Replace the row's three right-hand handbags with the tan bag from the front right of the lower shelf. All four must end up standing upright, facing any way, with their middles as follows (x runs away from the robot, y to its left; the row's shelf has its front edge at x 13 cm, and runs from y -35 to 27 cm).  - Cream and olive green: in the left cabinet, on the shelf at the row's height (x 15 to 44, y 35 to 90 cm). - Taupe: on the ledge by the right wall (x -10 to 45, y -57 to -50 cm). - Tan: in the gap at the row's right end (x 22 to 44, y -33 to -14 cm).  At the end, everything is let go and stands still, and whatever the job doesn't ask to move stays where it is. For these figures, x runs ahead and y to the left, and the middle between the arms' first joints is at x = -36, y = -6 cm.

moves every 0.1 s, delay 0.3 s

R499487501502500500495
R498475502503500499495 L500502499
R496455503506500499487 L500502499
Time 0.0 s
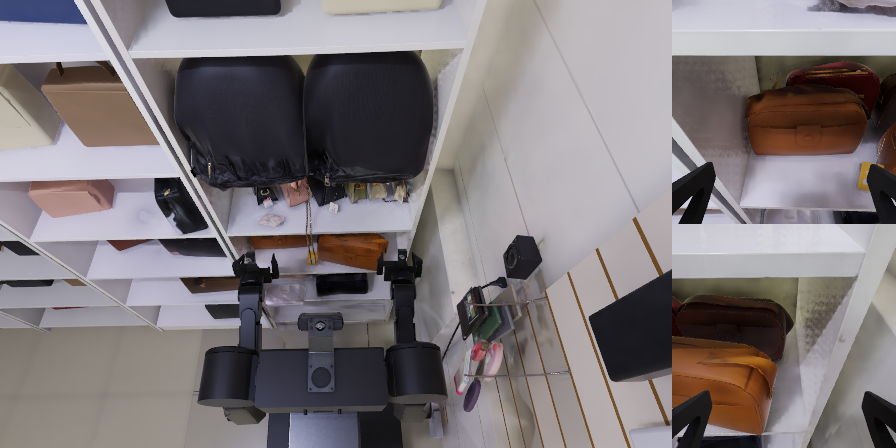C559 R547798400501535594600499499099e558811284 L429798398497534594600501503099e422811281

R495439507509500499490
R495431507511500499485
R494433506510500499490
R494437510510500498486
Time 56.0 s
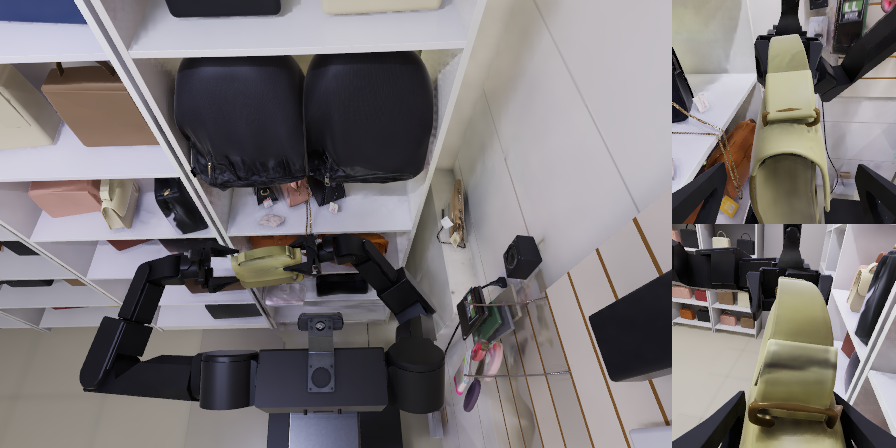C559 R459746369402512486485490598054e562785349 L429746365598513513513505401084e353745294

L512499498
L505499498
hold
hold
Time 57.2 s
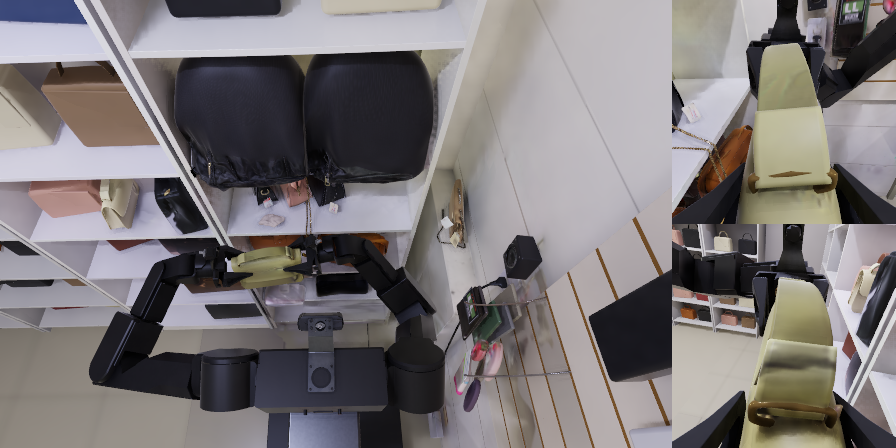C559 R459746368402512485484490598054e562784349 L438746365598513512511506401054e354749298

R501500501500501500532
R501500501500501500532
R501501500500500500527
R501503499500500499507 L500498501
R501503500 L500498501
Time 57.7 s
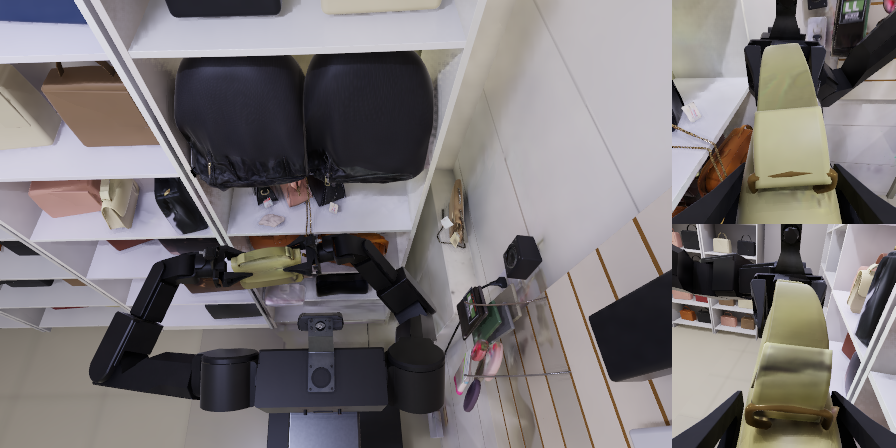C559 R459746369402511486485491598067e562784349 L438747365598514512511505401054e354749298

R501502499 L499498501
R500503500 L500498500
R500502500
R501502500
R512502501 L488497499
R523502503 L476495498501500498490
R531506506500507499500 L463496501500496499490
R533511507499513499500 L458498504499494500490
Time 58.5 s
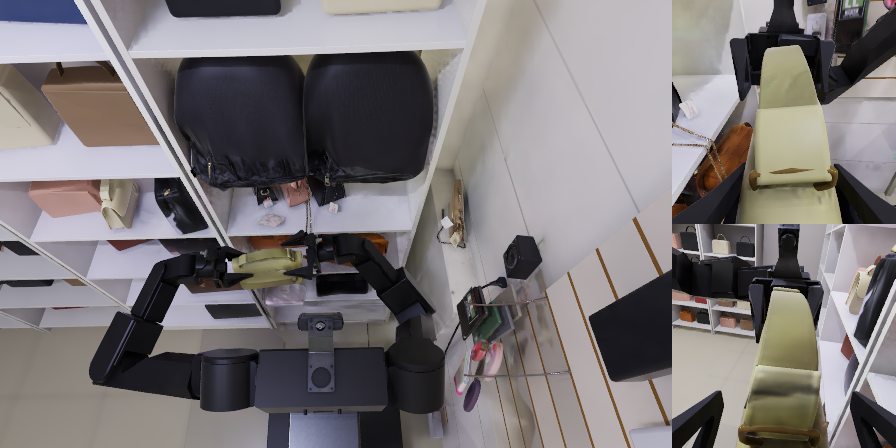C559 R459745369402511486485491598084e563785349 L438747365598514511510506401054e354749298

R523510498499509500500 L468499503499495500490
R517511497499509500500 L469498504499491500490
R516510501500512499500 L465498501500489500490
R518511498499511500500 L464500500500489502490
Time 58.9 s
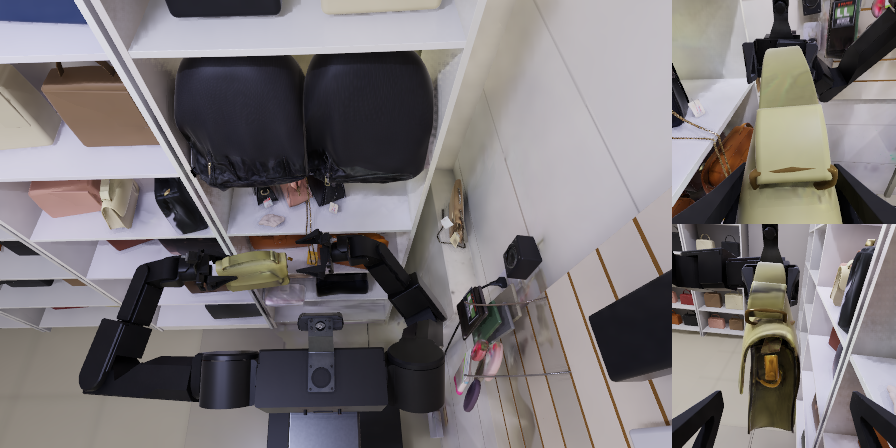C559 R469747371401511495494493600084e571786344 L426746363599511512512506401054e352745292

R518513498499512499500 L464499502500487501490
R519511500499514500500 L462498501500485501490
R516509497499511500500 L466500501500487501490
R516511497499512499500 L467499501500487500490
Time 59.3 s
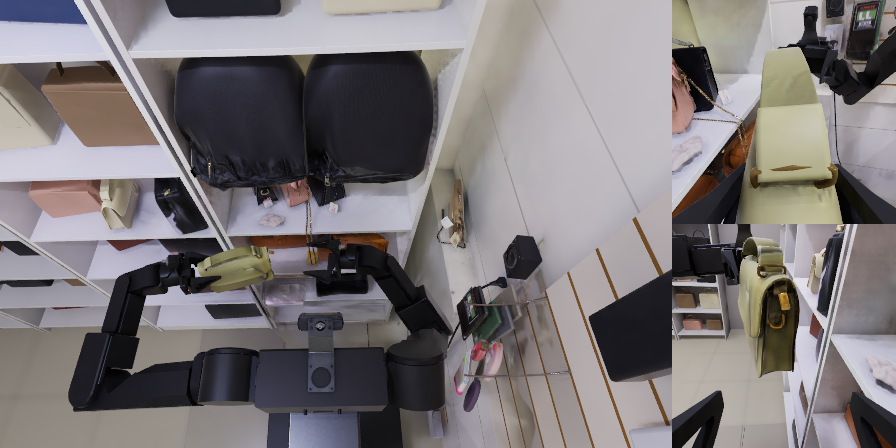C559 R475752373401512511510494599084e575791334 L414745363596509525525505403054e351742282

R518511500499514499500 L464497501501485499490e505507474
R517510497498511500500 L468501500500486499490
R517511498499512500500 L467502501500485499490
R520512500500515499500 L464500501500484499490
